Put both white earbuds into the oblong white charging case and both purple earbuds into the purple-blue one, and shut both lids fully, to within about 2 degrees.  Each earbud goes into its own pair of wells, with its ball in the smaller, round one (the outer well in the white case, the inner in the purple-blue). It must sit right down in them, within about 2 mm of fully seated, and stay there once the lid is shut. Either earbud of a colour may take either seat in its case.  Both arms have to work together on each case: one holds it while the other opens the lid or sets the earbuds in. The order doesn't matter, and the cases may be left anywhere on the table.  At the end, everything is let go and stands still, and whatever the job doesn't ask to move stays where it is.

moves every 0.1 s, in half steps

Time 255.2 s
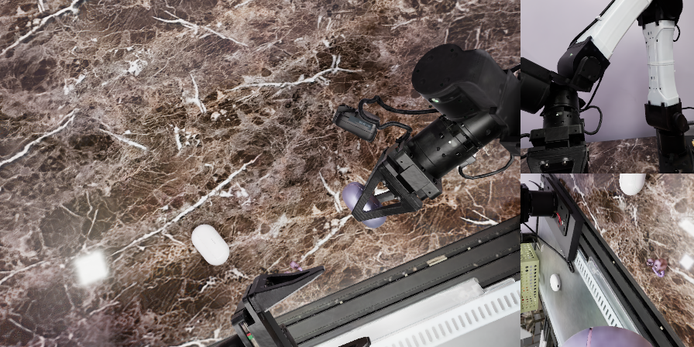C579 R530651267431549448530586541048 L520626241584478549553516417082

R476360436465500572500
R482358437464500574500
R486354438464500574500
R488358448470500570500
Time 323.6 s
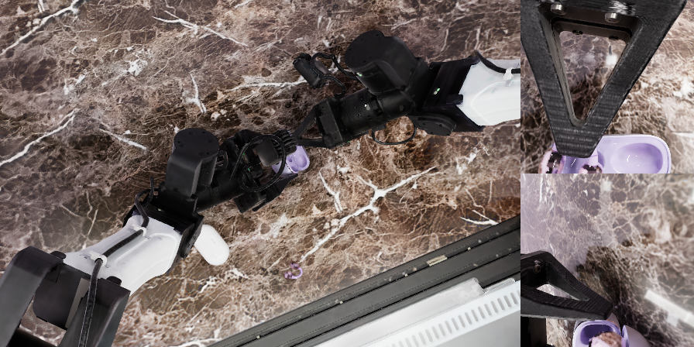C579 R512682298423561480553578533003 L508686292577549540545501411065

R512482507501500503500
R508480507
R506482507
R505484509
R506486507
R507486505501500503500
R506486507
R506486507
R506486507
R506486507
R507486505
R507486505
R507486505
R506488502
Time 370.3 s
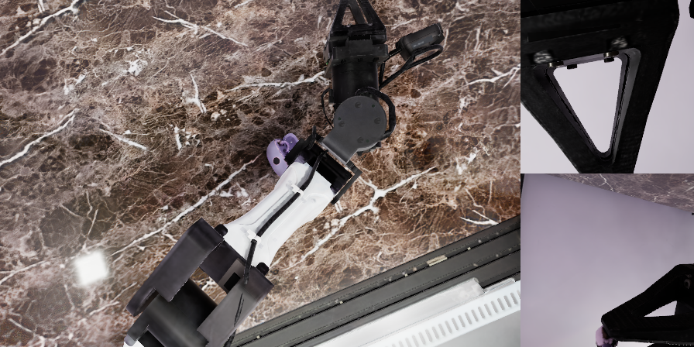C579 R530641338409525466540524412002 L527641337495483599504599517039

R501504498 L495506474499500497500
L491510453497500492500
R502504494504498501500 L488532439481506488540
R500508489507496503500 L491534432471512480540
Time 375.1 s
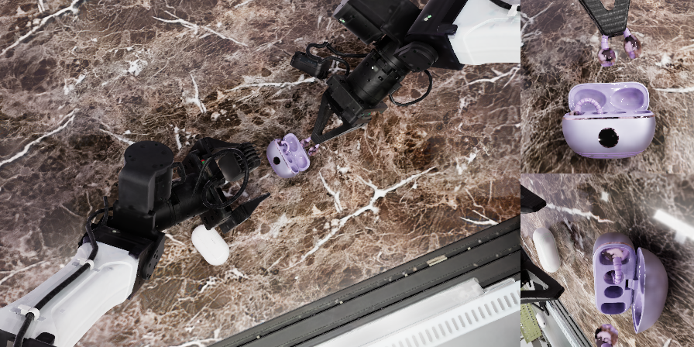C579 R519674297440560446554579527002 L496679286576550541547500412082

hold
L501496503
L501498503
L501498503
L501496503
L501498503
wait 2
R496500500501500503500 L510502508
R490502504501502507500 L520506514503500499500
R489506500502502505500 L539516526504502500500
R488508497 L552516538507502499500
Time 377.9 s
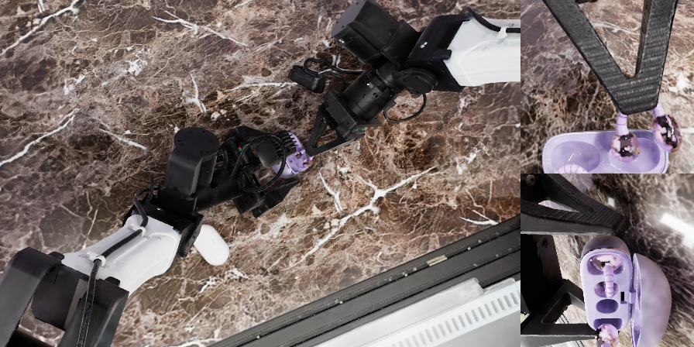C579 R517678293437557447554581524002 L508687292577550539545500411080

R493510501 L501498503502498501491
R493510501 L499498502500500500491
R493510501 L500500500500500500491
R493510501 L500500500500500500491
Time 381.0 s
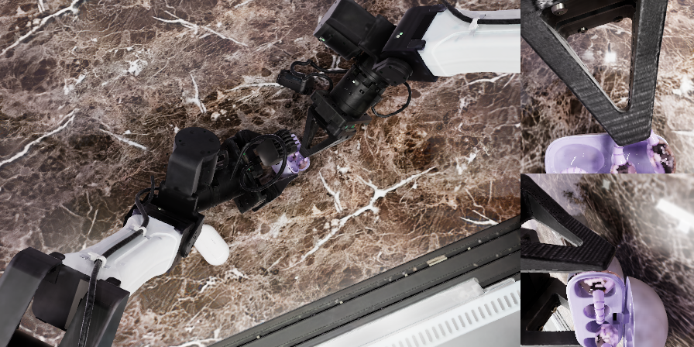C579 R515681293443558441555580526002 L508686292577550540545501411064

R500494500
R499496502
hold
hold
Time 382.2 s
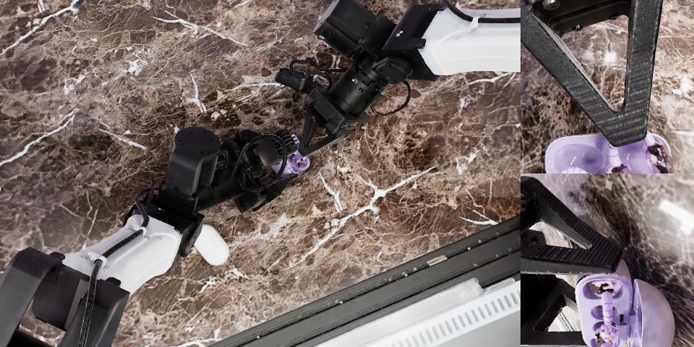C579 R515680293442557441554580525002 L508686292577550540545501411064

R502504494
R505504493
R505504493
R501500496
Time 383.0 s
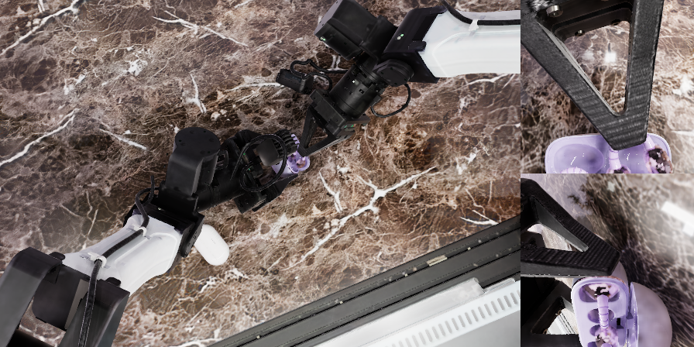C579 R515681293441556442553581524002 L508686292577550540545501411064

R495502496
R495504496
R494504493
R492506493
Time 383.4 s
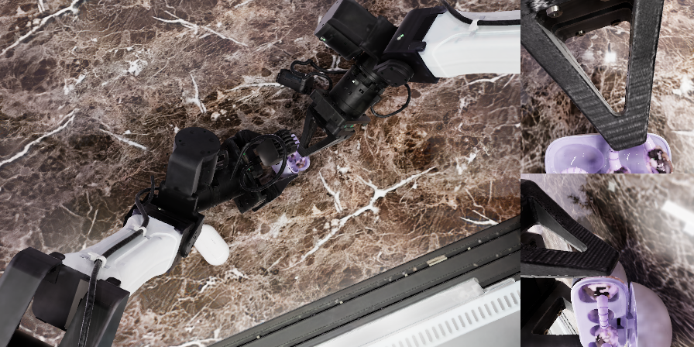C579 R515681293441556441554581523002 L508686292577550540545501411064

R492506493
R492506493
R495508491503498497500
R497508492
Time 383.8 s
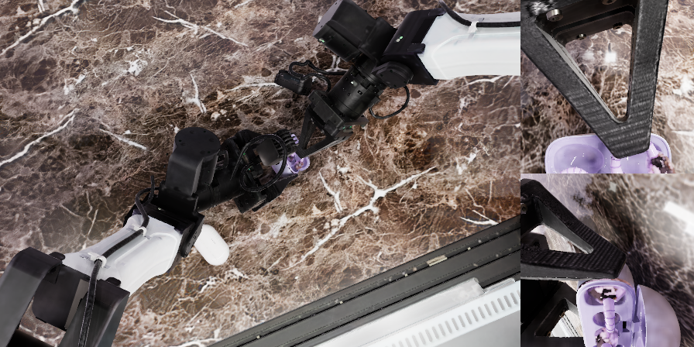C579 R514681292441556441553581524002 L508686292577550540545501411064

R498508495
R498508499
R500506500
R500506500
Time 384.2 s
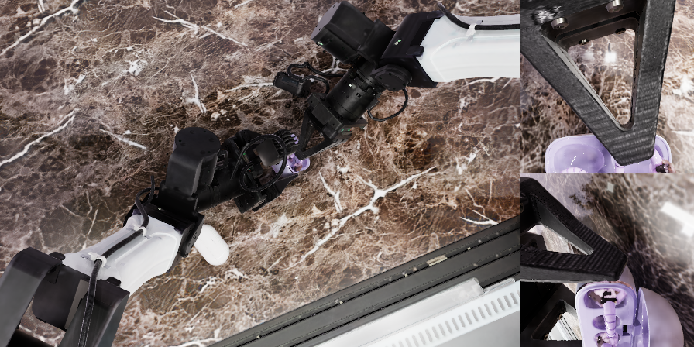C579 R514681292442557442554581525002 L508686292577550540545501411064

R500504500
hold
hold
R496502500499500502500
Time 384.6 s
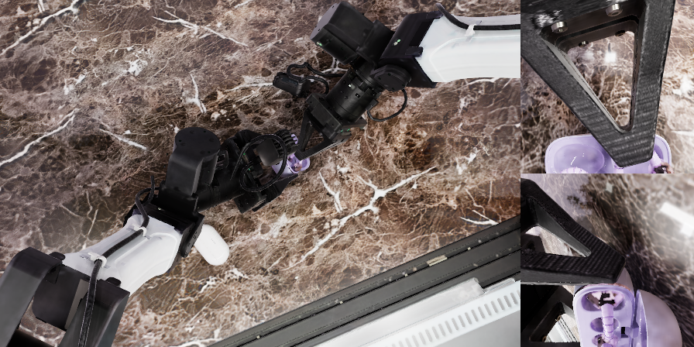C579 R513681292442557442554580525002 L508686292577550540545501411064

R490502503500502504500
R490506498501500503500
R489510496500500500500
R491510496
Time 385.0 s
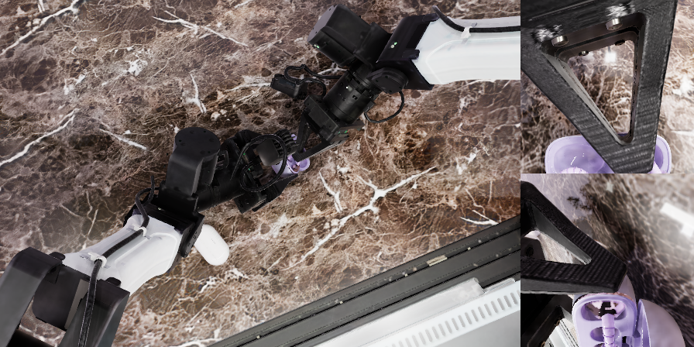C579 R512682291442557442553581525002 L508686292577550540545501411064

R493508497
R496506499
R498504499
R498504499500500500514
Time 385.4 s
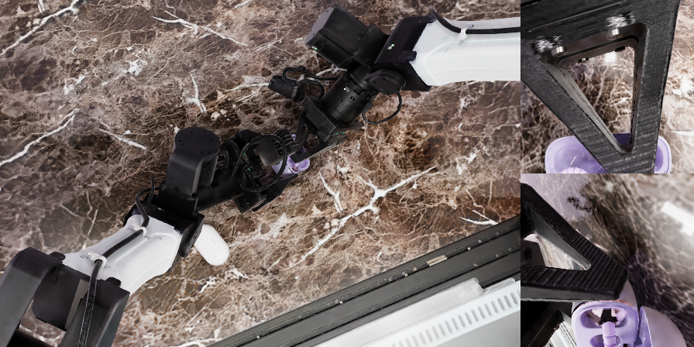C579 R512683291442557442554581525004 L508686292577550540545501411064

R498504499500500500507
hold
R499504502
hold
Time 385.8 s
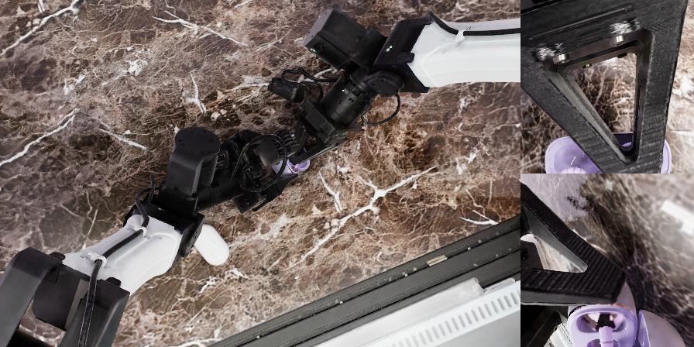C579 R512683291442557441554580525009 L508686292577550540545501411064

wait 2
R507496505
R515492506499500497500
R529486509
R540480512498500495500
R545474512
R551470514496500494500
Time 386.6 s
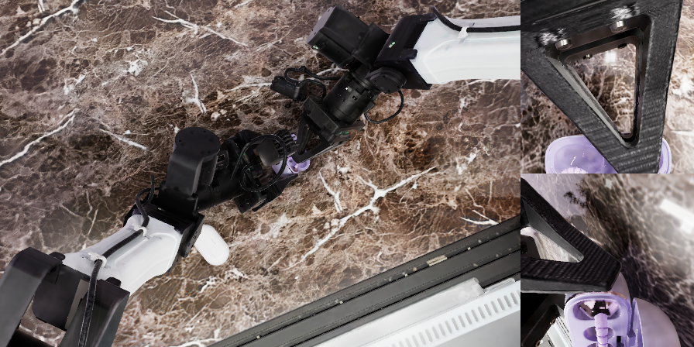C579 R514682292443557441554580525009 L508686292577550540545501411064

R543474511496500494500
R539472511499500497500
R538470513
R530470516501502503500
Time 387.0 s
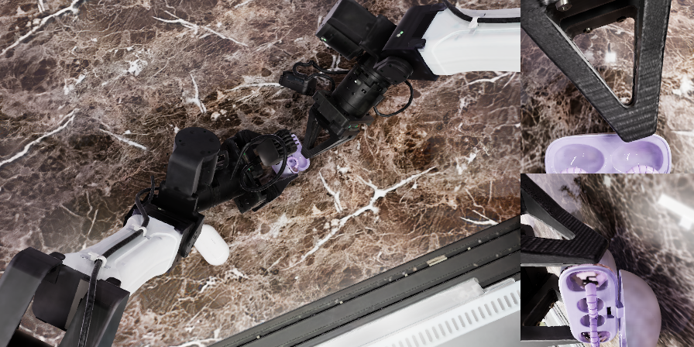C579 R517681293444557440556579524009 L508686292577550540545501411064

R519470516504502506500
R509470510505500509500
R504468506505500509500
R504468506505500509500
R504468506505500509500
R504468506505500509500
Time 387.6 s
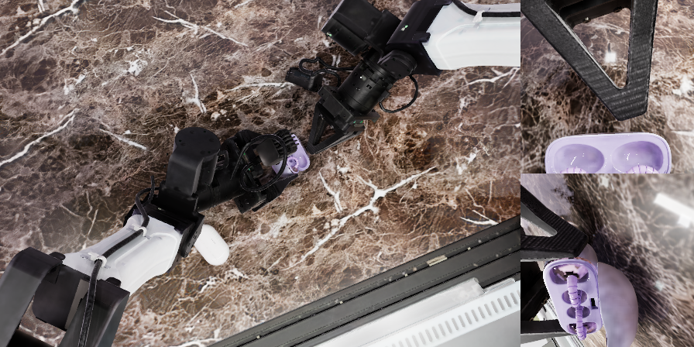C579 R519682294444558441557579523009 L508686292577550540545501411064

R505468504505500509500
R503470503505498509500
R503482503502500505500
R503496503
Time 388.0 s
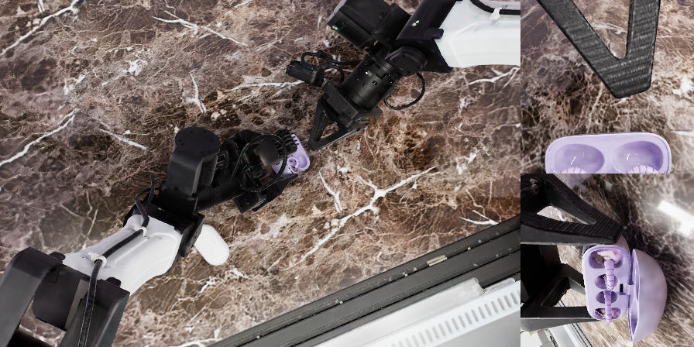C579 R518677295442557442554580526009 L508686292577550540545501411064

R504506500
R503506497
R501506496
R501504498
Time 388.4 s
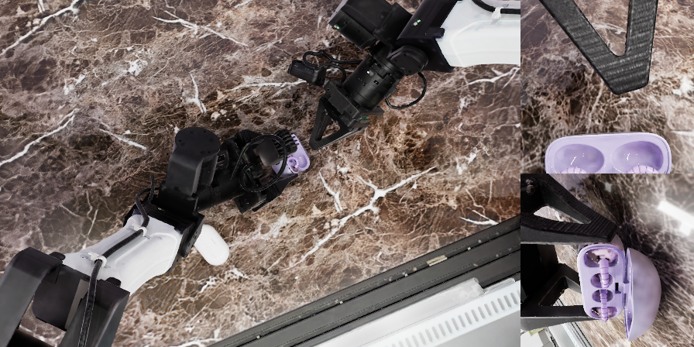C579 R519677295442557442554580525009 L508686292577550540545501411064

hold
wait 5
R497502507504504506495 L499496497497500501500
R493502519508510512495 L497494497
R499506525514522519495 L496482494494500504500
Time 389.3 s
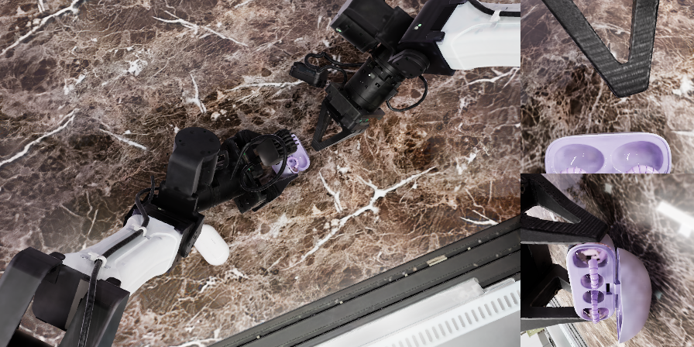C579 R520680295441557443554580525000 L508686292577550539545501411064

R500500537519530523500 L496470490492500503500
R490492537522534526500 L497460492495500502500
R470482544526534527500 L499448497
R447486535525528525506 L502448505505500498500
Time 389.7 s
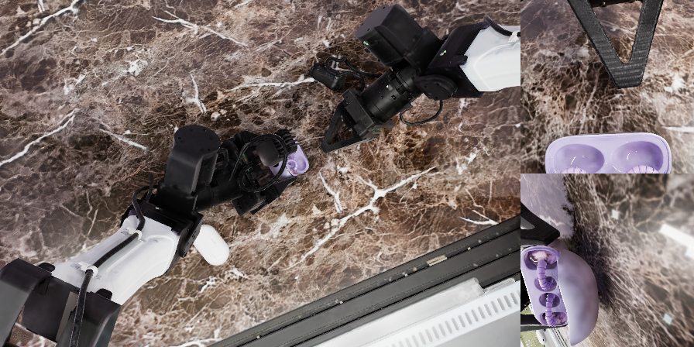C579 R523683296432556452553582521000 L508685291576553538545498411064

R437492522520522519500 L504452510508500497500
R442494509514514512500 L504458510508500497500
R455502495508506507500 L503462510508500497500
R474510496502504501500 L503462510508500497500
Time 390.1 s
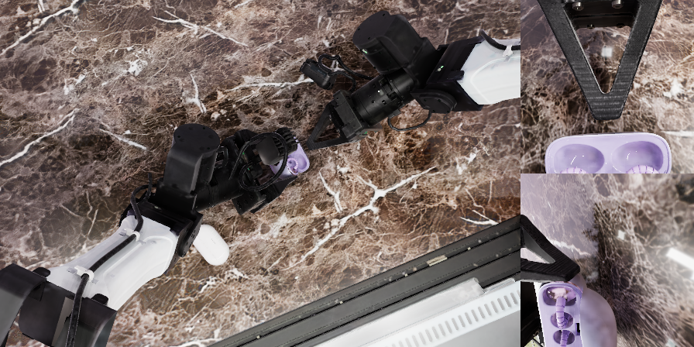C579 R517683296426553459549584522000 L508684291576553538545498411064

R486512499501504496500 L503464508508500497500
R485502500 L503464508508500497500
R483492500501504496500 L503464508508500497500
R482484497 L503466508508500497500
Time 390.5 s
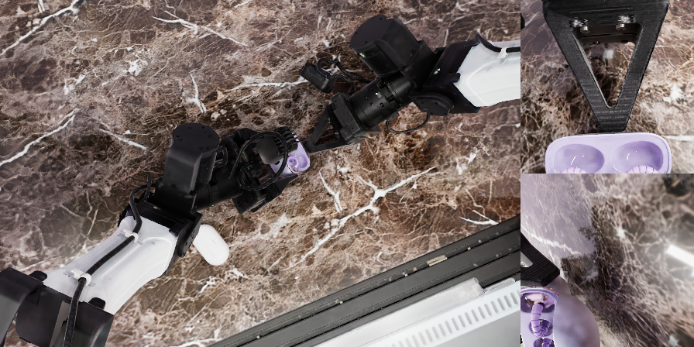C579 R518684295427554458551584520000 L508681291576552539545500411064

R478474496501504496500 L501474507
R477462499 L500488504
R478450502504502500500
R478440506507502503500 L499508497
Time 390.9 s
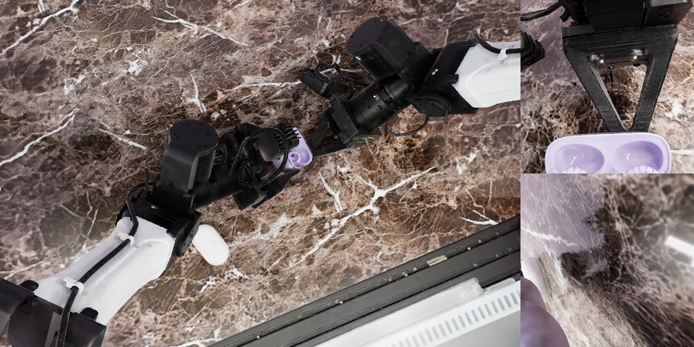C579 R518683294429556457554582518000 L508678292577550540545502411064

R477436510509504506500 L499508497
R477444508509504506500 L499506497
R474452507509504506500 L499506497
R469454507510502508500 L499506497
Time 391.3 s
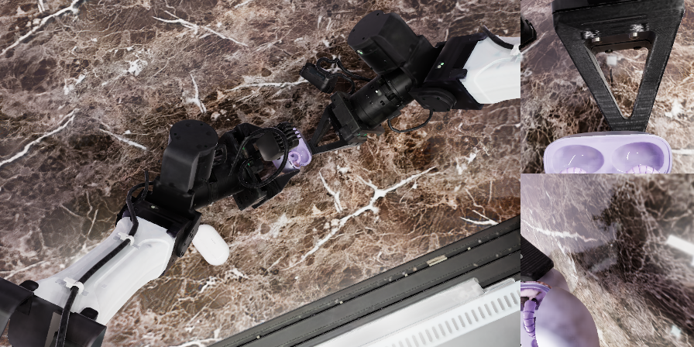C579 R518680294430557457555582518000 L508678292577550540545501411064

R465452507511502511500 L499506497
R463450507511502511500 L501506498
R461448506512502513500 L498506499
R457446506513500516500 L498506499
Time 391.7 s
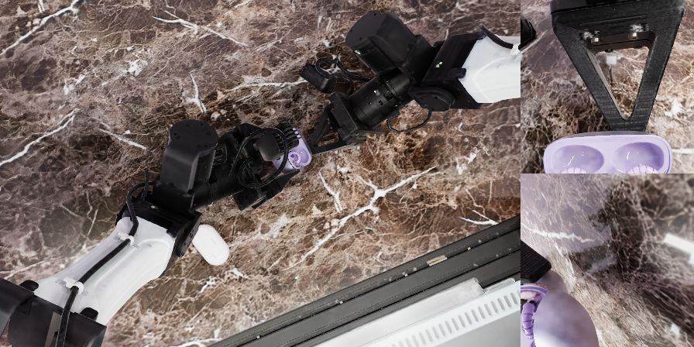C579 R518680294431558458557580517000 L508678292577550540545501411064

R458446507512500518500 L500506500
R458444507512500518500 L501504498
R459446505512500518500 L501504498
R461446506512500518500 L501504498
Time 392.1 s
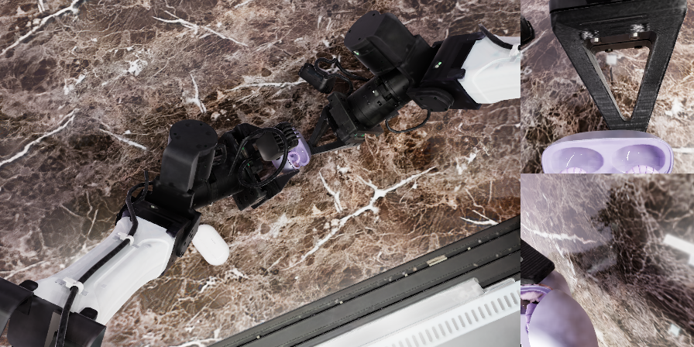C579 R517680294431558458557580517000 L508679292577550540545501411064

R461448506512500518500 L501504498
R462448509512500518500 L500504500
R464448509512500518500
R469456507510498517500 L501504498
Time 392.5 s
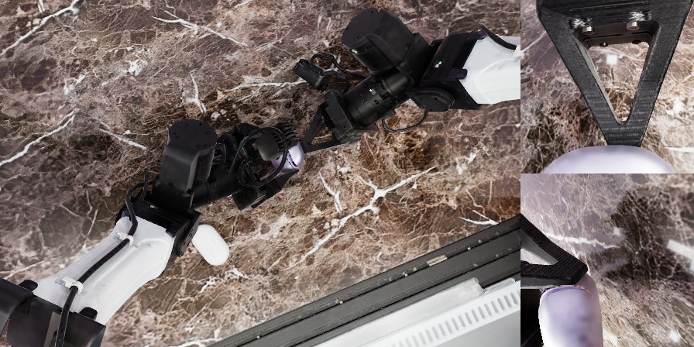C579 R514676294429557460554582520000 L508678293577550540546501411064

R481472505506500513500 L503504499
R488484502503498510500 L504504495
R488488502501498507500 L504504495
R489488500501498507500 L504504495
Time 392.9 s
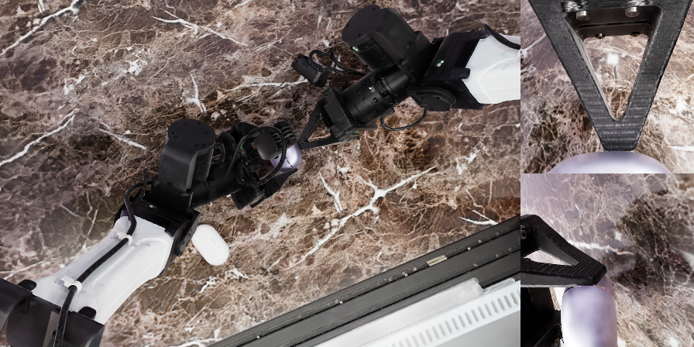C579 R513674295427556461552583522000 L507679293576550540546501411065

R491490501501498507500 L504504495
R504506495 L505500498
R524530494493500486500 L503500499
R527540496492502482500
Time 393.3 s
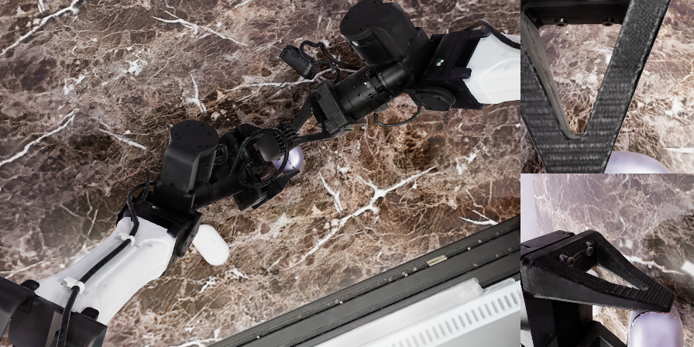C579 R509668295423550462544586526000 L508679292577550540545501411065

R527540496492502482500
R525536497493502484500
R522534498494502487500
R516528498496502490500
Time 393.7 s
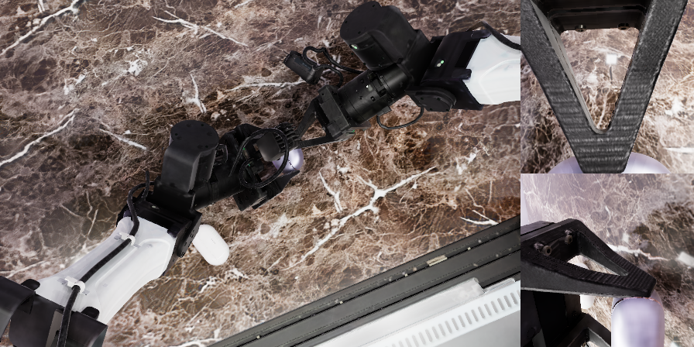C579 R511671294425553460548585523000 L508679292577550540545501411065

R511522500497502492500
R505514504
R503512503
R501510503
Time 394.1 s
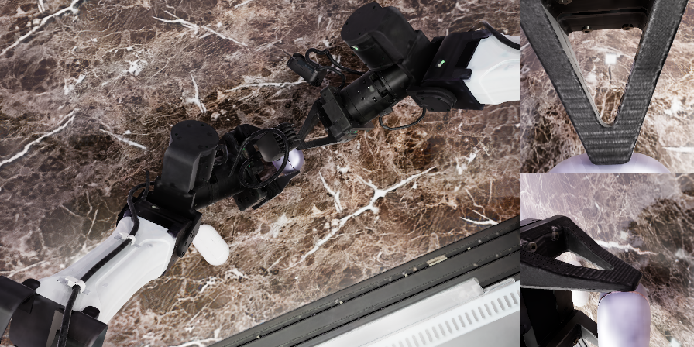C579 R512672294426554460549584522000 L508679292577550540545501411064

R501510503
R500508500
R500506500
L499496502
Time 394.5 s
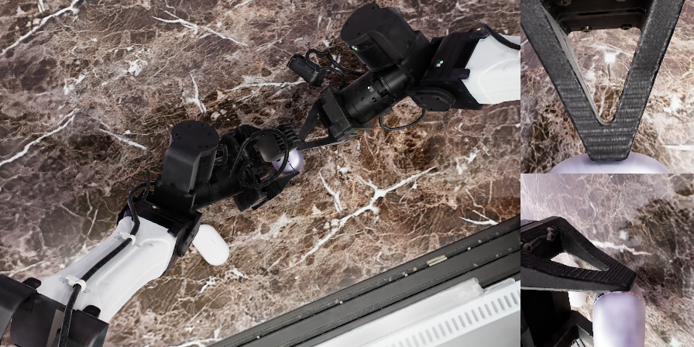C579 R512673294426554460550584522000 L508680292577551539545501411064

L499496502
L502494501
L502494501
R508498501500500500500 L502496501
R518494503496498499500 L499496502
R530488506 L499496502
R536480508497498497500 L499496502
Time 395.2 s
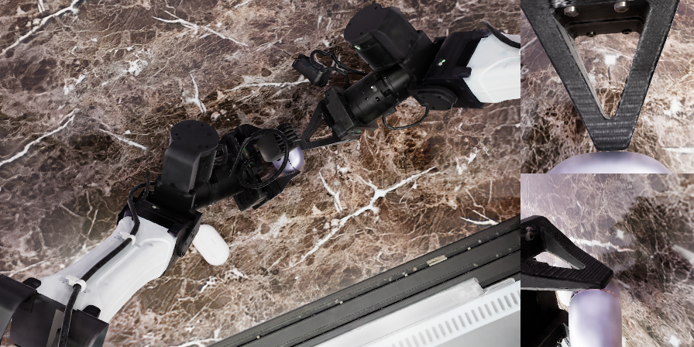C579 R515675295428556460553582520000 L509679292577550539545501411064

R534470507 L500500500
R525458501
R517444505501494509500
R512436509504496512500
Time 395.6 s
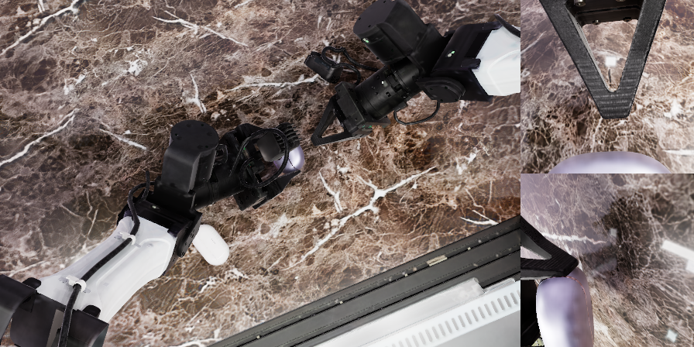C579 R519676297430559460556580519000 L509679292577550540545501411064

R503440510505496515500
R494442509504498517500
R490446503505496515500
R491450501503496514500
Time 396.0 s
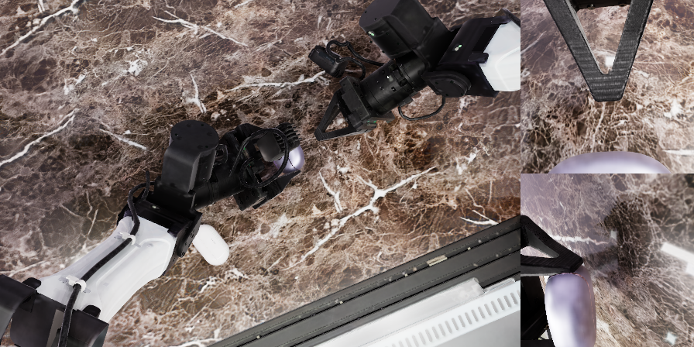C579 R520674298429559461556581520000 L509679292577550540545501411064

R491450501503496514500
R491450501503496514500
R491450501503496514500
R491450501503496514500
R491452501503496514500
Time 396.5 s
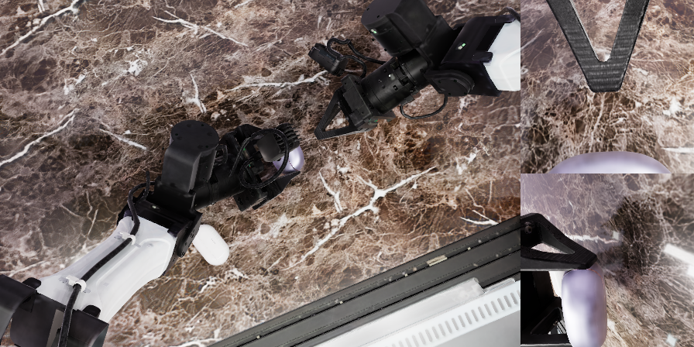C579 R520672298428557461553582521000 L509679292577550539545501411064

R494464500503498510500
R494482500
R495496502
R495500502
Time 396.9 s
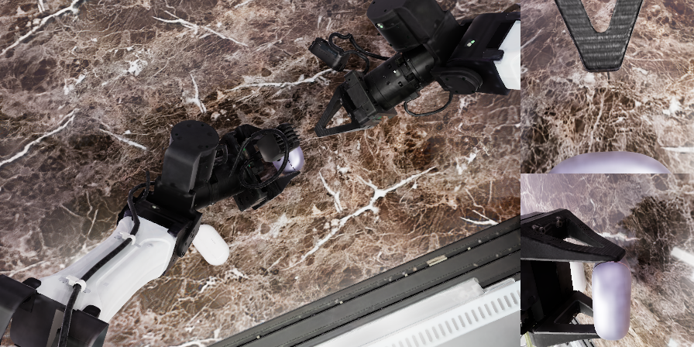C579 R519668298426555461550584522000 L509679292577550539545501411064

R497502503
R497502501
R500506500
R500506500
R500506500
R500506500
R500506500
R500506500
R507500514501506498500 L495510496494500509500
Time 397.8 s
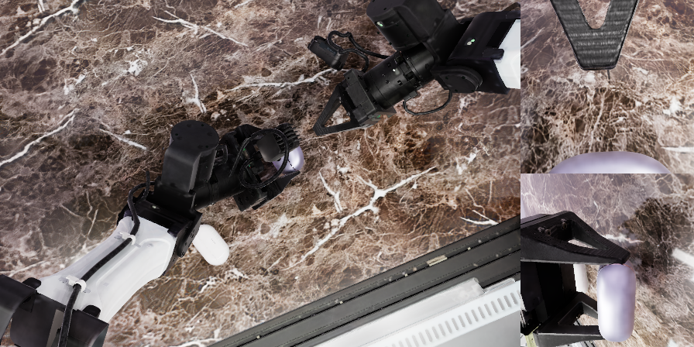C579 R519667298426554461550584522000 L508679292577551539545501411064

R515492527503512499500 L491520490488500514500
R529482551505520498500 L490520492484500524500
R539472563508524497500 L494508498486500529500
R542470558510524497500 L499496502491500527500
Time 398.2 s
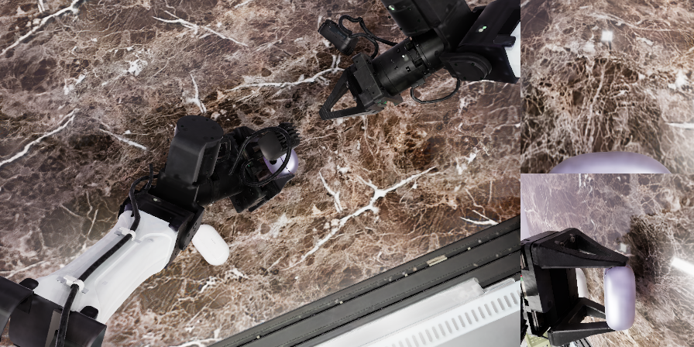C579 R521665305423555467551584520000 L506683292571561536546498411064

R537472547510520497500 L500494496489502532500
R533482535508518497500 L499496487484504539500
R528496522505514493500 L498496488487504532500
R523502513502510494500 L496496488486504535500
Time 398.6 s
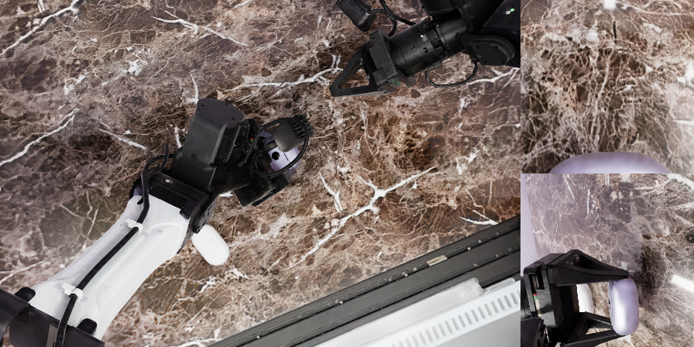C579 R524661311420555475551584519000 L507682292561572532546500411064

R518504503502506494500 L490504481482502540500
R515506500500504494500 L491506484479502548500
R513506499501504496500 L493508484478504549500
R513504501501504496500 L493532484481504542500
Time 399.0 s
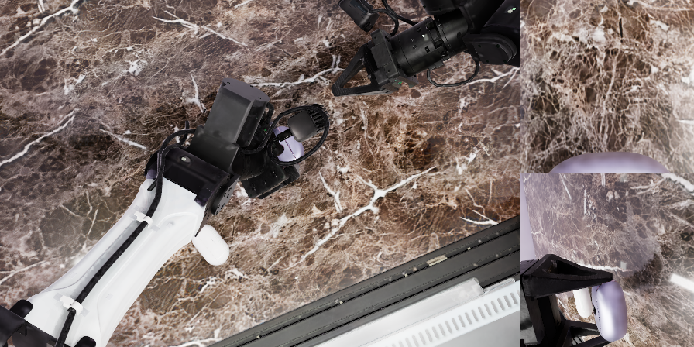C579 R525661311421555475552583519000 L508677294549582529546504411064

R512502503 L489558478480504535500
R510502502 L484566474483502527500
R510504502 L492554482486502518500
R507504499 L505536493494504509500
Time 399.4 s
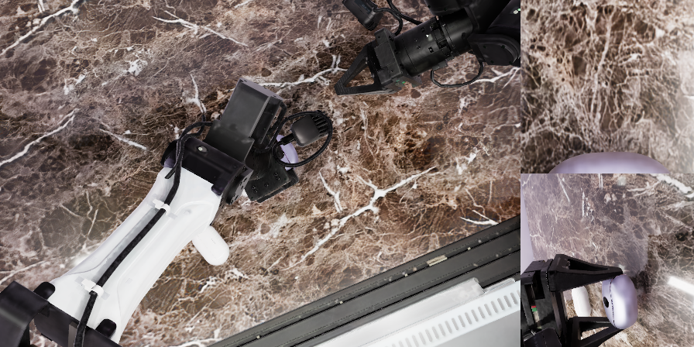C579 R526661311421556476553583519000 L506683292539589524546504411064

R503506499 L513528501499504502500
L514526501
L515526500
L512526496
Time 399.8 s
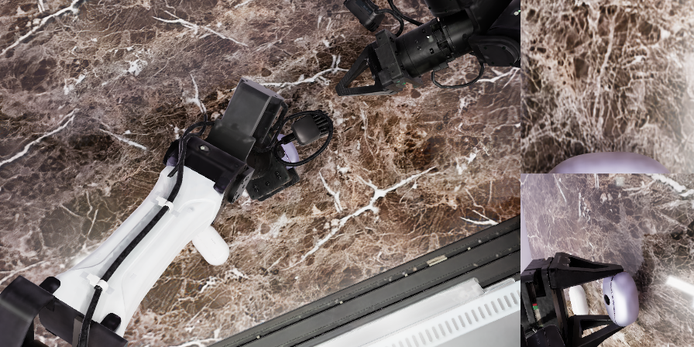C579 R526662311421557477554582519000 L506684293539589524546504411064

L509526493497506501500
L508526490497504503500
L507526488495504502500
L506526490495504502500
L506528490494504504500
L507528488495504502500
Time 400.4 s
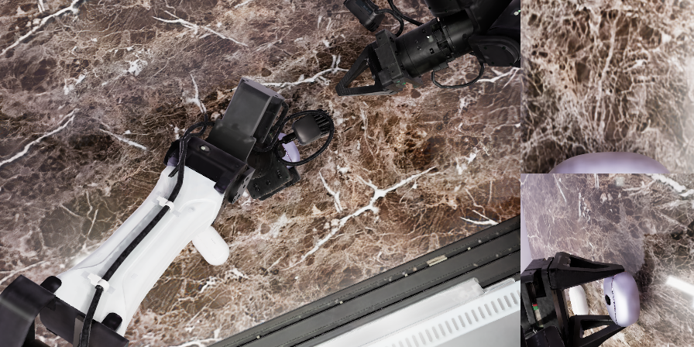C579 R526662311421557477554582519000 L506685293539589524545504411064

L506526490495504502500
L506520490497504503500
L505512493
L503504497
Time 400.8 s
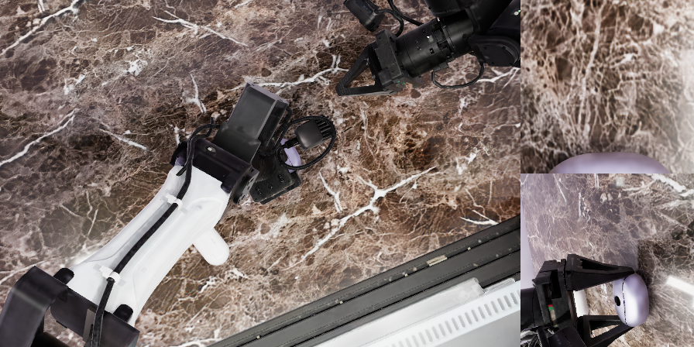C579 R526662311421557477554582519000 L507687292539590522544503410064

hold
hold
hold
R499500502499500502540 L499500502500500500518
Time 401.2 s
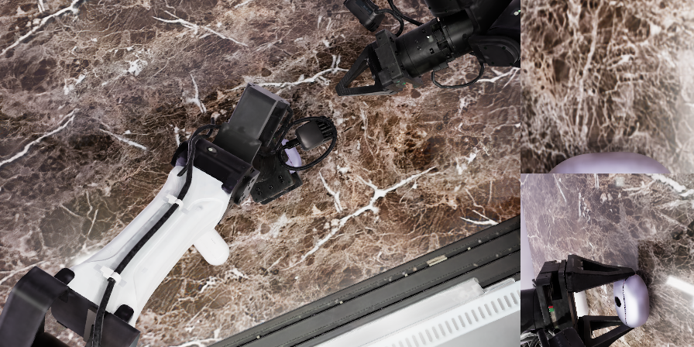C579 R526662311421557477554582519006 L507687292539590522544503410066

R497498501501500503540 L499500502500500500518
R499500502499500502540 L498500499500500500514
R500502500500500500521
R501504498498500499517 L487488488497500503500
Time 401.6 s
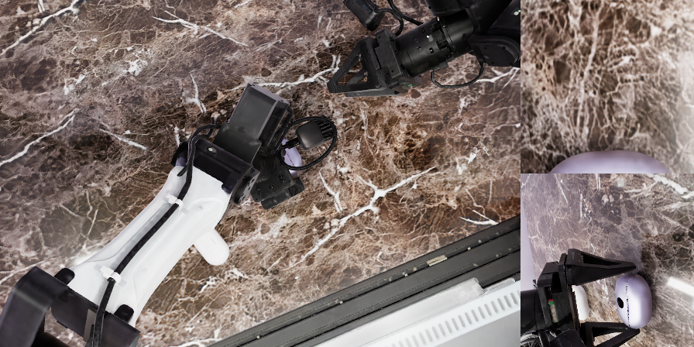C579 R526661311421556477553583519056 L507687292539589522543504410082

R503504499498500499506 L478476480494500504500
R503504499 L469462475492500503500
R503504499 L464448471492500503500
R503504499 L465436473
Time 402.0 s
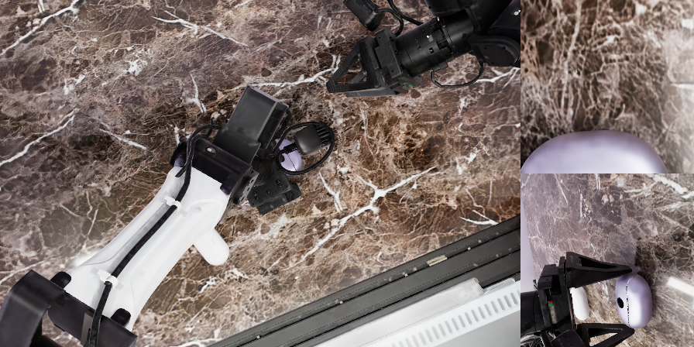C579 R526661311421556477553583519059 L506686289537591519542502409082

R501504498 L468434478
R501504498 L473448483
L475460486
L479468487
